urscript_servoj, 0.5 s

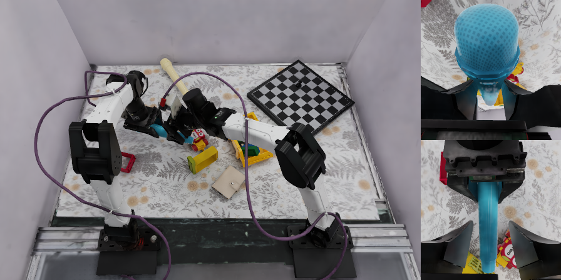R joints 50 121 95 -7 -19 -11, 340 174 132, 26 81 -53, 95 -31 -1, 61. L joints -4 110 91 -70 5 -77, 352 230 108, 2 -9 -100, 95 -30 4, 39. Camera -174 35 950, 50 1 -87, -1 -100 -1
servoj([0.8748, 2.1202, 1.6655, -0.1267, -0.3370, -0.1964]) # right
rq_move(85) # right
servoj([-0.0768, 1.9124, 1.5857, -1.2222, 0.0851, -1.3369]) # left
rq_move(148) # left

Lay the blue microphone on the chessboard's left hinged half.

servoj([0.8856, 2.1517, 1.6045, -0.0319, -0.3268, -0.2077]) # right
rq_move(82) # right
rq_move(255) # left
